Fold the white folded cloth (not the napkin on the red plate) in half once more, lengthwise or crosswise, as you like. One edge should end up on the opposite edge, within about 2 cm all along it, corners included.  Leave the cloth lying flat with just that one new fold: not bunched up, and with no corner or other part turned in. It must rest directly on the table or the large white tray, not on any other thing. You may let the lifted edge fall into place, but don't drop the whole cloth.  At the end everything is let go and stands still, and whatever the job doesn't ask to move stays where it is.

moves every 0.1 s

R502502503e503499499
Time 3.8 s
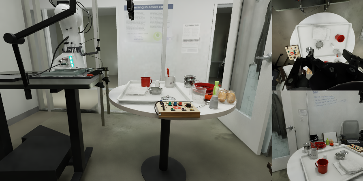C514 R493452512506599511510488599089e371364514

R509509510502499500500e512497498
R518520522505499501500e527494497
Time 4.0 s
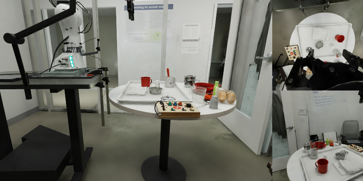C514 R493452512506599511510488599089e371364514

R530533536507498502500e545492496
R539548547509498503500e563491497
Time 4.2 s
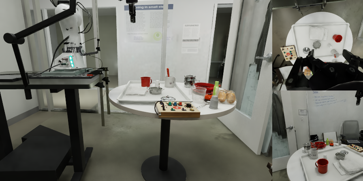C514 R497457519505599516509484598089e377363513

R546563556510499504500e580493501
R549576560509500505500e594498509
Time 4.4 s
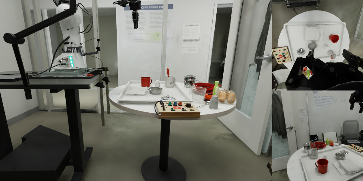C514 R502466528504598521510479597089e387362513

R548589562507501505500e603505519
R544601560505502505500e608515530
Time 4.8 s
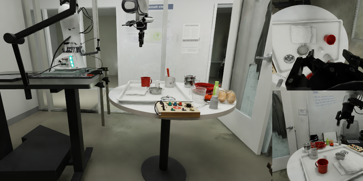C514 R510494546499597526514475596089e414365521

R519621539493505504500e593546560
R512620525489504502500e581554566
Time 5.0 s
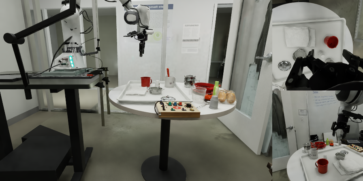C514 R511512553497597523517478596089e427370529

R505614512486504500500e568559568
R501604501485503499500e554561565
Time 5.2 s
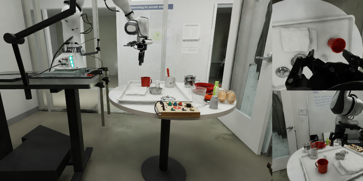C514 R510529555496599517520485597089e437378538

R499590492485502497500e540559560
R499574487486501496500e529553552
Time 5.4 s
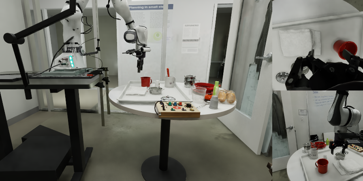C514 R508543554496600509521492597089e443386546

R501556486488500496500e519544541
R504536488491500497500e511531529
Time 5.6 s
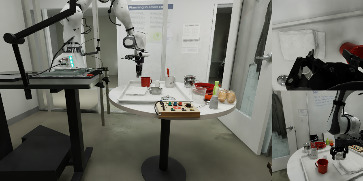C514 R506552552497600503522498598089e445393552

R508518492495499497500e505518516
R510505496498500497500
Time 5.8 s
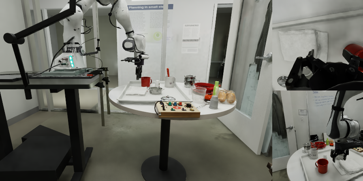C514 R506555551498600500521501598089e447396555

R510498498
R508496499
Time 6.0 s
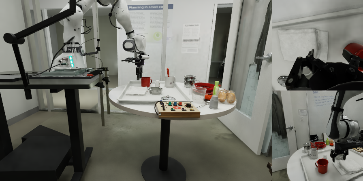C514 R507556551498600500522501598089e447396555

R506497499
R504497499
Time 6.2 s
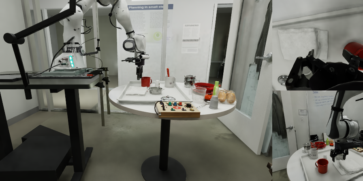C514 R507555551499600500522500598089e447396555

R503498500
R502498500
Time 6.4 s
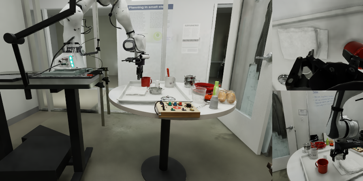C514 R508555551499600500522500598089e447396555

hold
hold
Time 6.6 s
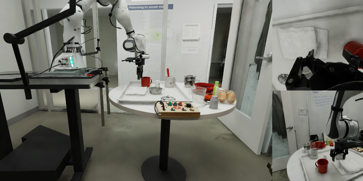C514 R508555551500600500521500598089e447396556

hold
hold
hold
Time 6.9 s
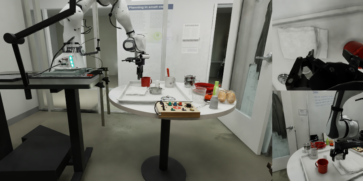C514 R508555551500600500521500598089e446396556

R500508500500500500460
R501516501500500501460
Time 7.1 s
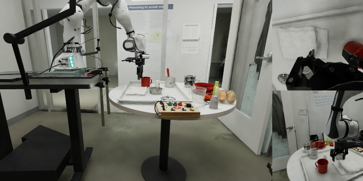C514 R508555551500600500521500598082e447397556

R501528501500499501460
R501539502500499501464
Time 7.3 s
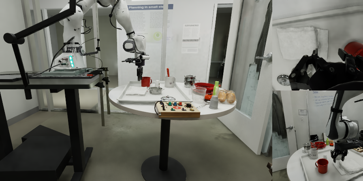C514 R508557551500600499521501598063e448398556

R502544502501500500473
R503545500501500500482
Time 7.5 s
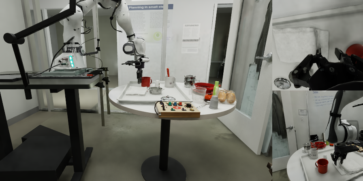C514 R507563551500600499520501598045e450402557

R504537500501500500491
R505529500
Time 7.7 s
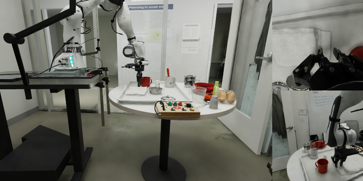C514 R507568551500600498520502598040e453406557

R505520502
R504514503
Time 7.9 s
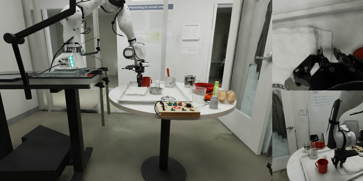C514 R508570551500600498520502598040e454409557

R503511503
R502509503
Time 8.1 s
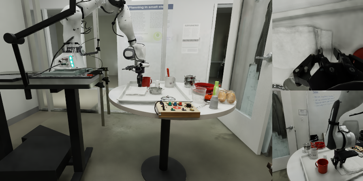C514 R508571551500600498520502598040e454409557

R502508502
R502507502
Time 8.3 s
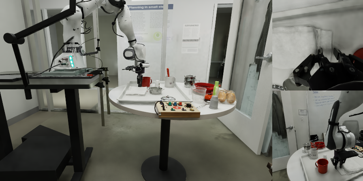C514 R508571551500600498520502598040e455410557

R501506502502501501460
R501505502502501501460
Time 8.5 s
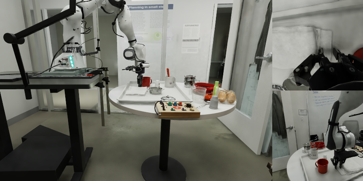C514 R508571551500600498520502598032e455410557

R501505502502501501464
R500505502502501501473
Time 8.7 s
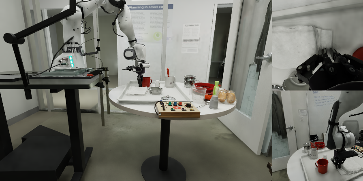C514 R509571551500600499520501598014e455410557

R499505502501501501482
R497505499500500501491
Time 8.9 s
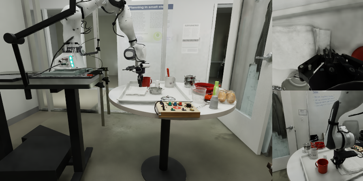C514 R509572552500600500521500598009e456410556

R497505499500500501492
R498504499500500501492
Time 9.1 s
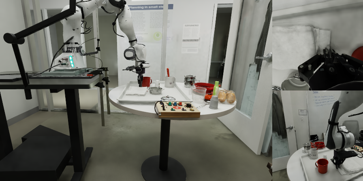C514 R509572552500600500521500598009e456410556

R498504499
R498504499
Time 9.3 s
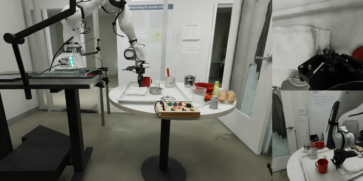C514 R509572552500600500521500598009e456410556

R498504499
R498504499
R498504499
R498504499
R498504499
R498504499
R498504499
R498504499
R498504499
R498504499
R498504499
R498504499
R498504499
R498504499
R498504499
R497497499
R497490499
R496477497
R495464495
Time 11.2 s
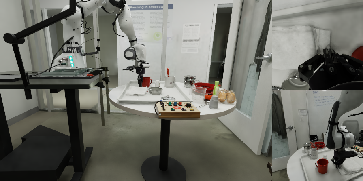C514 R509572552500600500521500598009e456410556

R493449489
R490437485
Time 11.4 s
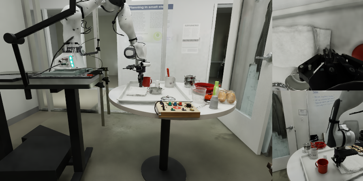C514 R510568549501600499521501598009e454407555

R485432479
R481431475
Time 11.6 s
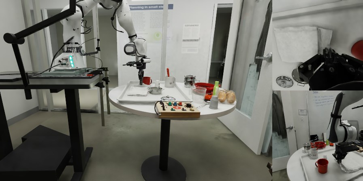C514 R510560545501600499521501598009e451401553

R477438468506500501492
R475445463511500500492
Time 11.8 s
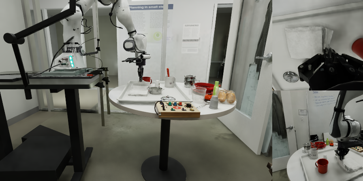C514 R509554540501600500521500598009e449395549

R474457457519499498492
R477465453526500496492
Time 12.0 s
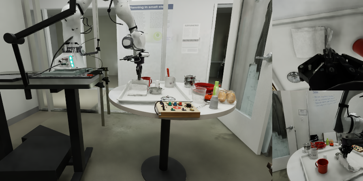C514 R506550534501600508520492598009e449390540

R481475452531500494492
R484482453533500493492
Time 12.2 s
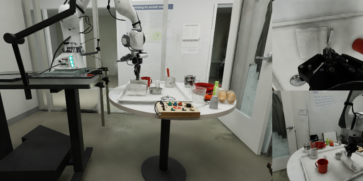C514 R503549525503597523521477595009e451387526

R488492459534499492492
R490501465534499491492
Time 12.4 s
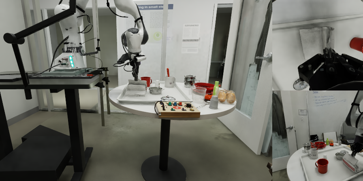C514 R500549517506592539520461590009e451387513

R494513472532500491492
R497526475530500491492
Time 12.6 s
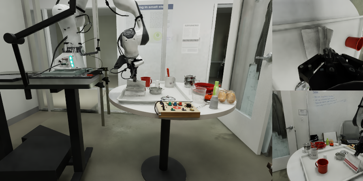C514 R499549513509586550518449584009e452388505

R499534480523500493492
R501538484518500495492
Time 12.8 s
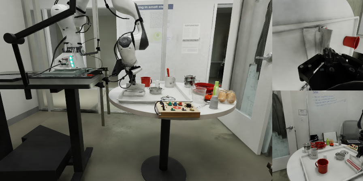C514 R497555508514576563516435574009e455396494

R504533491511499497492
R504528495505499499492
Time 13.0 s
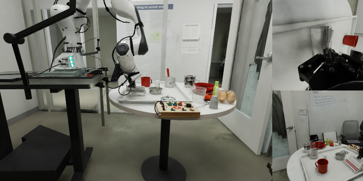C514 R497560505516572568515431570009e457402489

R503521500502498501492
R504509504
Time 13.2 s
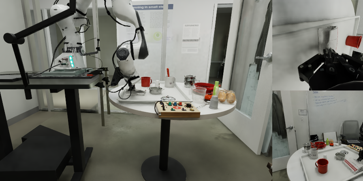C514 R497564505515572568515430570009e459406488

R505499503
R504495502
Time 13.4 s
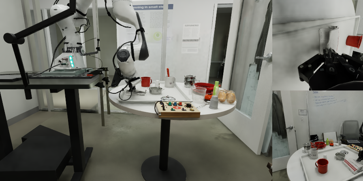C514 R497565505515571569515430570009e459407488

R502494502
R501494502
